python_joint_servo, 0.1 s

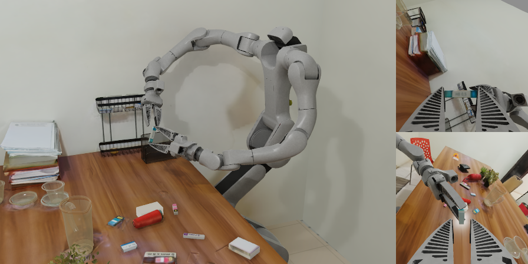R joints 23 -64 -135 -86 50 26 43, 568 -128 294, 21 77 -60, 92 4 38, 38. L joints 81 21 22 -86 -83 25 -29, 577 -68 259, 60 -79 15, -37 -10 92, 70. Camera 1005 1686 932, -32 -88 -34, -94 34 0
right.servo_j([0.396, -1.108, -2.356, -1.500, 0.869, 0.462, 0.743])
right.gripper.move(0.038)
left.servo_j([1.409, 0.365, 0.377, -1.499, -1.455, 0.442, -0.513])
left.gripper.move(0.070)

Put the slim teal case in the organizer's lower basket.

right.servo_j([0.379, -1.090, -2.352, -1.492, 0.870, 0.463, 0.728])
right.gripper.move(0.037)
left.gripper.move(0.067)
